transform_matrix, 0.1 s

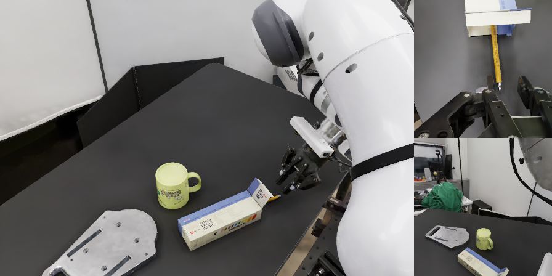R 319 -347 39, 35 56 -75, 86 -50 2, 34. Camera 58 344 851, 45 -59 -67, -80 -60 0
matrix: 0.366 0.864 0.346 0.319 0.655 -0.503 0.564 -0.347 0.661 0.020 -0.750 0.039; gripper: 0.034

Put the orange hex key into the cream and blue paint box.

matrix: 0.280 0.885 0.372 0.311 0.540 -0.465 0.701 -0.353 0.793 0.005 -0.609 0.031
